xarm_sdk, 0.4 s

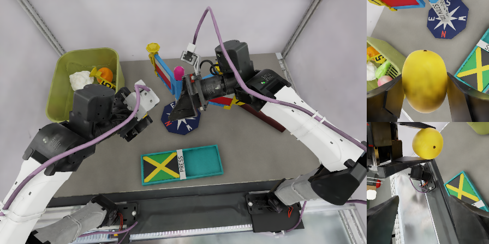R 236 36 349, -2 94 -33, 65 -24 -72, 83. L 254 161 312, 65 -43 -62, -74 -56 -38, 62. Camera -33 32 816, 45 -3 -89, -7 -100 -1
right.set_servo_cartesian([236.3, 36.0, 349.0, -114.6, -37.4, 16.5])
right.set_gripper_position(793)
left.set_servo_cartesian([254.4, 161.2, 311.9, -148.6, -43.1, -75.3])
left.set_gripper_position(590)

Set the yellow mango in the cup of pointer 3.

right.set_servo_cartesian([227.9, 41.8, 328.9, -109.8, -27.6, 19.0])
right.set_gripper_position(794)
left.set_servo_cartesian([226.6, 135.3, 301.0, -147.0, -42.0, -87.3])
left.set_gripper_position(206)
